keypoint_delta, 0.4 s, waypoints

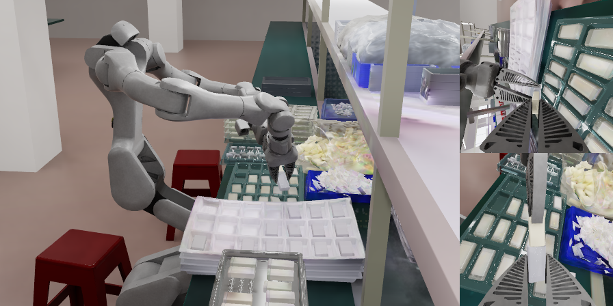R 178 708 1697, 10 84 54, 97 -20 14, 34. L 158 675 1774, 25 48 -84, -13 88 46, 12. Camera 808, 0 34 94, 100 0 0

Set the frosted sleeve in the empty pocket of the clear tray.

R503503492512497504491500502 L501499500501492495498508504
